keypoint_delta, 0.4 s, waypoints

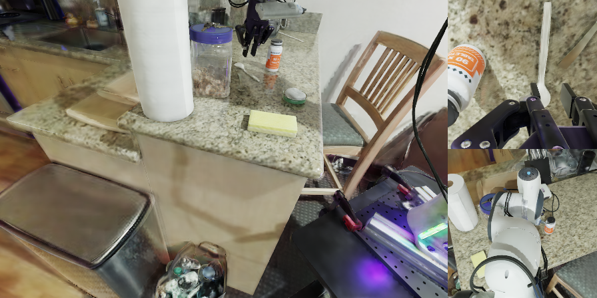R 101 239 786, -9 98 18, -90 0 -44, 28. Camera 313, 3 66 75, 100 -5 0

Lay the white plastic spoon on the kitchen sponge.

R491559517497500497505500501
